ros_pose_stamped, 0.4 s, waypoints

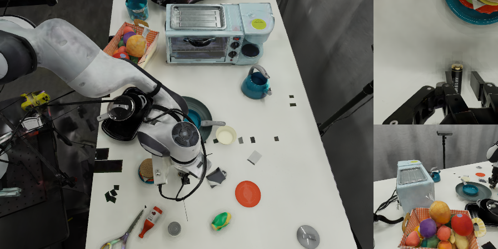R 611 -223 18, -2 2 -100, 23 97 2, 30. Camera 519 -478 935, 17 42 -89, 93 -37 1
pose: {position: {x: 0.6107, y: -0.2227, z: 0.0182}, orientation: {x: -0.117, y: -0.993, z: -0.010, w: 0.013}}
gripper: {position: 0.0304}

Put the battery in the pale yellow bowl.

pose: {position: {x: 0.6143, y: -0.2287, z: 0.0152}, orientation: {x: -0.117, y: -0.993, z: -0.001, w: 0.002}}
gripper: {position: 0.0302}
